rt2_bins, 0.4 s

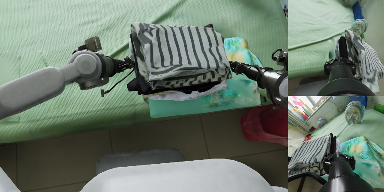R 490 -355 271, 63 44 -64, 5 -85 -53, 9. L 506 -7 271, 36 -46 -81, 4 -86 51, 10. Camera 116 -14 1152, 29 -2 -96, -8 -100 0

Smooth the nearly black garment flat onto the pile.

0 130 82 125 128 128 128 255 130 82 125 128 128 128 255
